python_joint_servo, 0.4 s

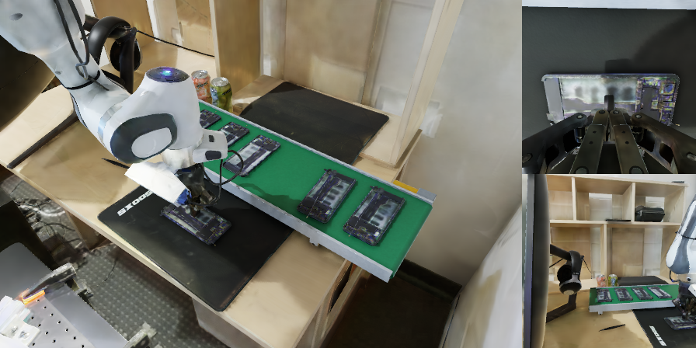R joints 13 20 -12 -144 16 164 -13, 461 -9 28, 0 1 -100, -2 -100 -1, 0. Camera 102 -468 646, 60 44 -67, 59 -81 -1
arm.servo_j([0.234, 0.348, -0.211, -2.509, 0.273, 2.854, -0.234])
arm.gripper.move(0.000)

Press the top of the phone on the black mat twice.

arm.servo_j([0.224, 0.369, -0.199, -2.505, 0.287, 2.866, -0.245])
